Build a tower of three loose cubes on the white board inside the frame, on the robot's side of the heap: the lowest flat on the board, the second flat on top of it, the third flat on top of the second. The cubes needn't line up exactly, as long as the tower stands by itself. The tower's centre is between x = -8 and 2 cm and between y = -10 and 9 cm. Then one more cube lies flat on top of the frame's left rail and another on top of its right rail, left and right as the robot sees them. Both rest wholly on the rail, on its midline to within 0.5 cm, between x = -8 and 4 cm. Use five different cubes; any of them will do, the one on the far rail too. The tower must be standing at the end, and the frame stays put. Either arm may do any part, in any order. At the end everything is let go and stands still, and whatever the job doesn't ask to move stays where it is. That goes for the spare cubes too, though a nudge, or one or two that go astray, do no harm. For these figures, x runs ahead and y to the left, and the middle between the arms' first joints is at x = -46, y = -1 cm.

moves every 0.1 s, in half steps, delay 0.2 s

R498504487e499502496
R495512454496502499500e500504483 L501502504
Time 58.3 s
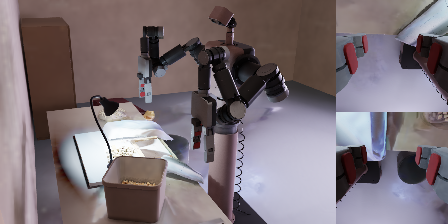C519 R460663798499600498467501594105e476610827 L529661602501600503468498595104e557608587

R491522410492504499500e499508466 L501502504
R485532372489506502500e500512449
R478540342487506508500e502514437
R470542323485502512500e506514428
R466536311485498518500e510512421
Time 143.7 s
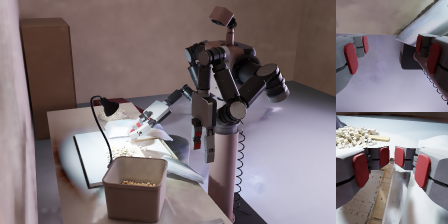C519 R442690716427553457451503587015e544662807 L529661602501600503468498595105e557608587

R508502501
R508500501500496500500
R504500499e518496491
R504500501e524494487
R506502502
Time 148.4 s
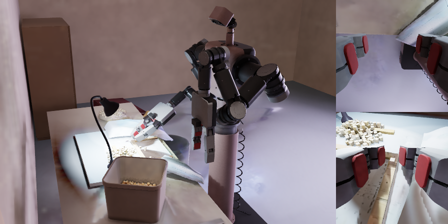C519 R448693717428552455448503586031e558660808 L529661602501600503468498595105e557608587

hold
hold
R500500500500500500505
hold
hold
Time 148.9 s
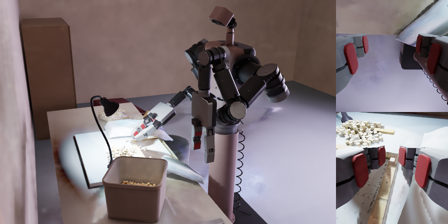C519 R448693717428552454448503586034e558660808 L529661602501600503468498595105e557608587

R500500500500500500506
hold
hold
R500500500500500500507
hold
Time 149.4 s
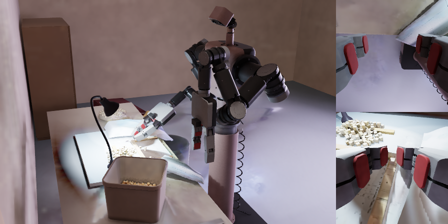C519 R448693717428552454448503586030e558660808 L529661602501600503468498595105e557608587

hold
R500500500500500500508
hold
hold
R500500500500500500508
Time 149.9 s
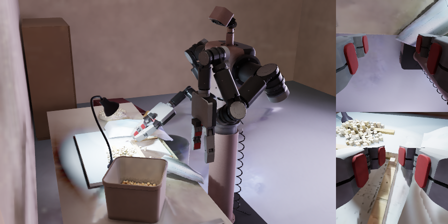C519 R448693717428552454448503586029e558660808 L529661602501600503468498595105e557608587

hold
hold
R500500500500500500509
hold
hold
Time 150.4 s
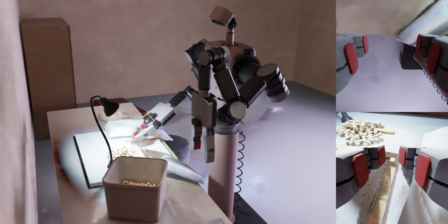C519 R448693717428552454448503586033e558660808 L529661602501600503468498595105e557608587

R500500500500500500508
hold
R500492500
R500484500500500500505
R497470501
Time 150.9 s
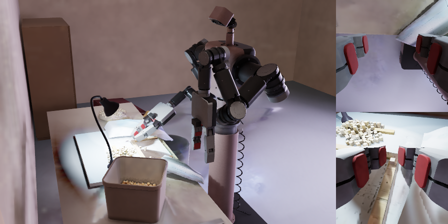C519 R448693717428553455448503586033e558660807 L529661602501600503468498595105e557608587

R497460501500500500505
R483448511500500500540
R471440522500500500536
R462434529498500499540e433508492
R457436532498500499537e416508499
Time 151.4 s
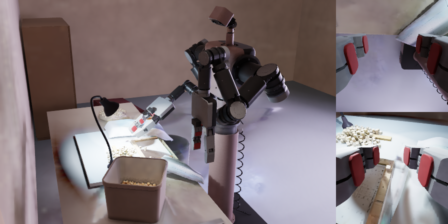C519 R446684720428554456449502586064e555660804 L529661602501600503468498595105e557608587

R473458518499500502519
R493486502
R501500498
hold
L494504506502502501500e500502500
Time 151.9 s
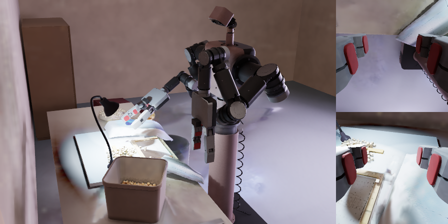C519 R440674724428553455449503586106e544660802 L529661602501600503468498595105e557608587

L477512524506508506500e503508499
L455524544511514512500e507518498
L435534560513520517500e510524497
L421538570514526522500e513530498
L411536573514530526500e515532499
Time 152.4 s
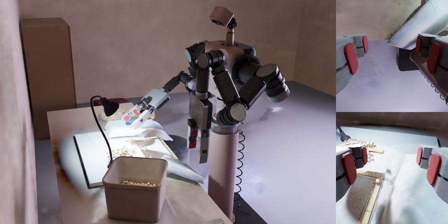C519 R440674724428553455449503586106e544660802 L521664610495599510476489597105e558611587

L407532574513530530500e518534498
L411528569509530530500e518532498
L420522561507530530500e517530500
L433514553504526527500e515526501
L452508541501520522500e513520500
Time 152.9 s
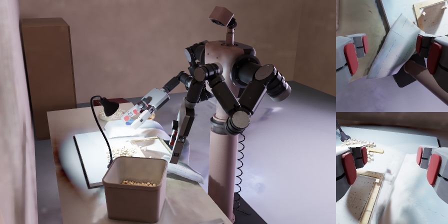C519 R440674724428553455449503586106e544660802 L496672629473593525509477597105e562618587

L473506524502512513500e509512499
L491504508e504504499
hold
hold
hold
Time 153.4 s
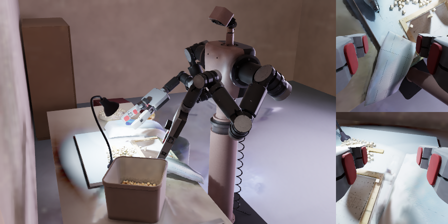C519 R440674724428553455449503586106e544660802 L487673636464588530524477594105e565623587

hold
L494502506502502501500e499502504
L474510527504506506500e499514510
L449518550507510515500e504532518
L430524567511516523500e509548529
L419530576514518528500e513558536
L413534576510516533500e519562543
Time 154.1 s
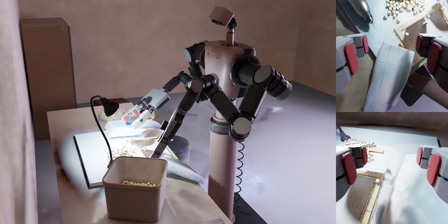C519 R440674724428553455449503586106e544660802 L479675643459584536532476592105e565627590

L413536568504516537500e524564546
L420536561502516539500e527562550
L432534551498512535500e530556548
L446532541495508534500e531548546
L459528533494506530500e531540540
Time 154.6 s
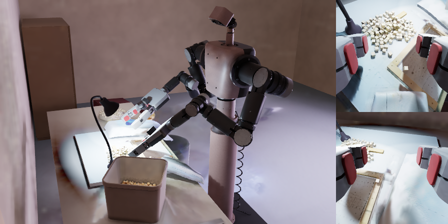C519 R440674724428553455449503586106e544660802 L455683661440564548553488584105e571642601

L474522525495506521500e523528531
L487512514495504513500e512516519
L496506505e506506508
hold
hold
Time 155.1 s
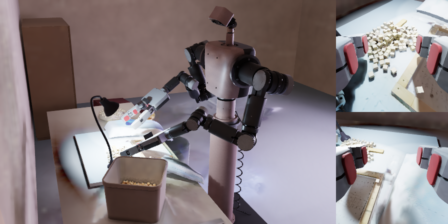C519 R440674724428553455449503586106e544660802 L447688667430553548559504581105e576650609

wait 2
L499500502500500500460
L499500504500500500460
L501500504501500498469
L501500504500500500471
L499500504500500500495
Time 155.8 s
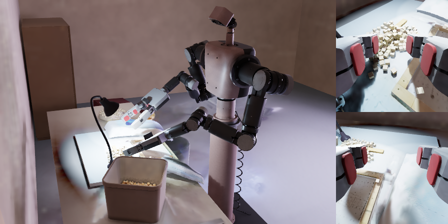C519 R440674724428553455449503586106e544660802 L447688667430553548559504581051e576650609

L499502504
L499502504
L497502503
L497504501500500500507
L497504501
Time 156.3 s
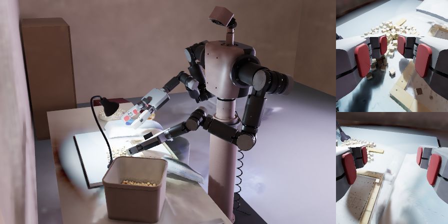C519 R440674724428553455449503586106e544660802 L447689668431553548559503581031e576650610

L497504501
L497502503500500500507
L497502503
L497502503
L497504501500500500507
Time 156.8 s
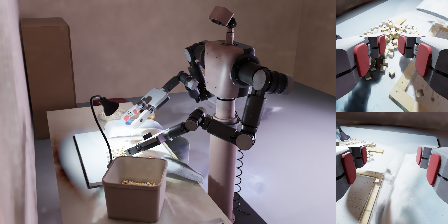C519 R440674724428553455449503586106e544660802 L446690669431553548559503581030e575650610

L497502501
L497502501
L497502501500500500505
L497504503
L497504503
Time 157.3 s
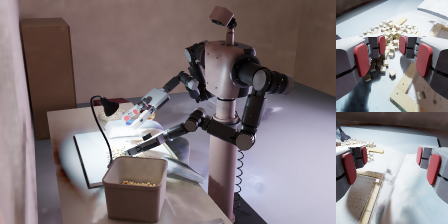C519 R440674724428553455449503586106e544660802 L445691669431553548559503581032e575650611

L497504501
L497502501
L497502503
L497502503
L497502501
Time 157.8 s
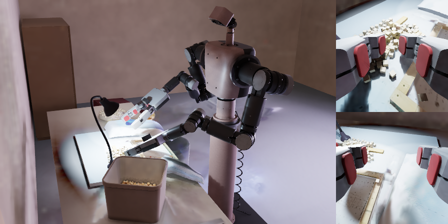C519 R440674724428553455449503586106e544660802 L445692669431553548559503581034e575650611

L497504501
hold
L499502502
L500504500
hold
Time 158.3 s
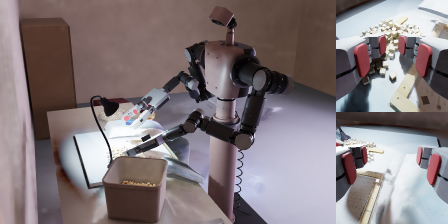C519 R440674724428553455449503586106e544660802 L444692670430553548559503581032e574650612

L498502499
L497504501
hold
L499502502
L499504502
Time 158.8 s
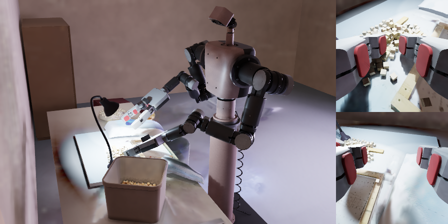C519 R440674724428553455449503586106e544660802 L443692670430553548559504581032e574650612

L500500500
L500500500
L500500500
L500498500
L500496500
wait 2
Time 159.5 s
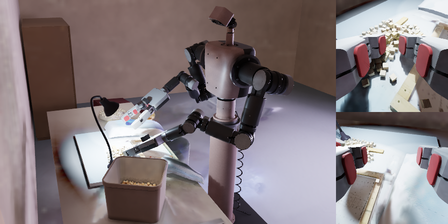C519 R440674724428553455449503586106e544660802 L443692670430553548559504581032e574650612

hold
L503500499
L504500499
L505500498
hold
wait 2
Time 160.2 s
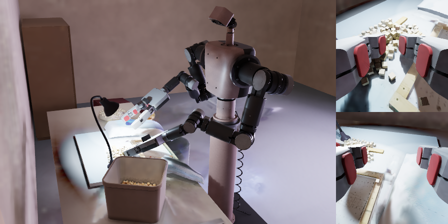C519 R440674724428553455449503586106e544660802 L444692670430553548559504581032e574651612

hold
L500500500500500500484
L500500500500500500484
hold
hold
hold
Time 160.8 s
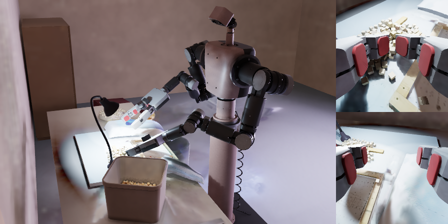C519 R440674724428553455449503586106e544660802 L444692670430553548559504581012e574651612

hold
hold
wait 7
L500490500
L500480500
L500486500
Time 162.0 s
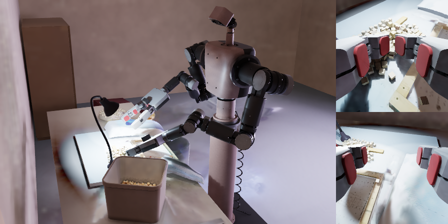C519 R440674724428553455449503586106e544660802 L444692670431553548559503581014e574651612

L498496499
hold
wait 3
L500492500
L500484500
L499480502500488500500
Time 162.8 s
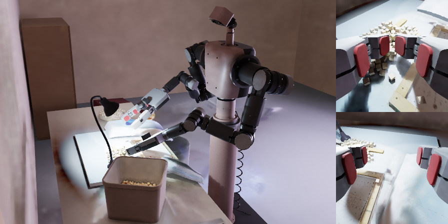C519 R440674724428553455449503586106e544660802 L445690670431553548559503581014e574651613

L501480503499476502500
L511480518502474501500
L515482524502472501500
L511488518502484501500
L507498511
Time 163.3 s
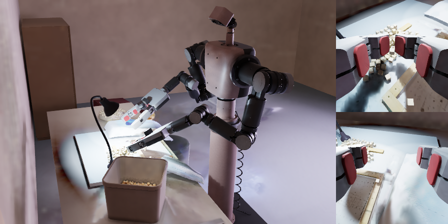C519 R440674724428553455449503586106e544660802 L445686670423553535544504590014e578655623

hold
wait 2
L508506513e505504510
L531516546498502499500e524510536
L551522579e542514563
L560512590e552512575
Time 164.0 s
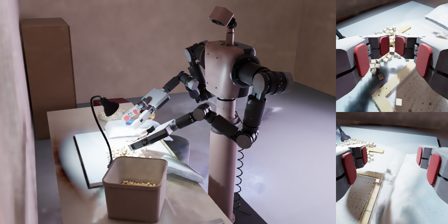C519 R440674724428553455449503586106e544660802 L448686674422553532540504591014e582658633

L554500578e549506572
L534494550503500499500e534502550
L514496520e515500518
L503498503
hold
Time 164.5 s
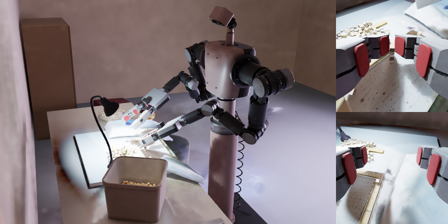C519 R440674724428553455449503586106e544660802 L459687692422554533541504591014e592660647

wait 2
L503508497e510502497
L505522491e520506486
L508526488e521506482
L504514493e514504490
L503504499
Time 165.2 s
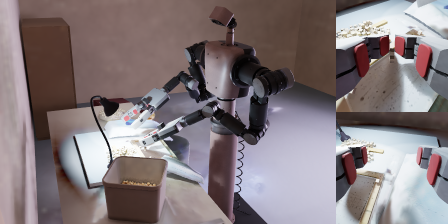C519 R440674724428553455449503586106e544660802 L460689691422553533541503591014e593661646

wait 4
L501502503
L501502504
hold
hold
hold
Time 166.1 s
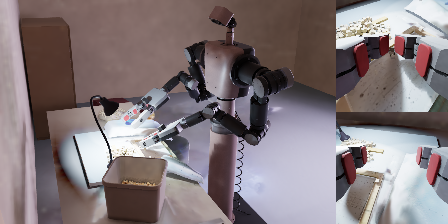C519 R440674724428553455449503586106e544660802 L460690690422553533541503591014e594661645

hold
hold
L500498500
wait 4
L500500500499500502520
L501500498500500500520
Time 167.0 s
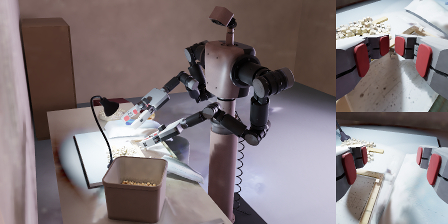C519 R440674724428553455449503586106e544660802 L461690690422553533541503591014e594661646

L502500501500500500506
hold
hold
hold
hold
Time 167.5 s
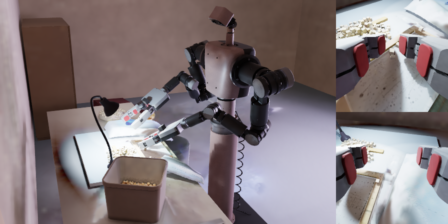C519 R440674724428553455449503586106e544660802 L461690690422553533541504591033e595661646

hold
hold
hold
hold
hold
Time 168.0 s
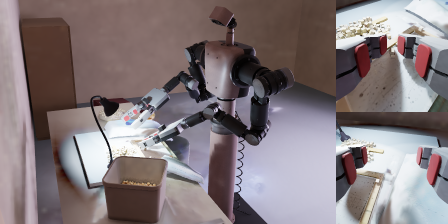C519 R440674724428553455449503586106e544660802 L461690690422553533541504591030e595661646

hold
L500500500500500500505
hold
hold
L500500500500500500505
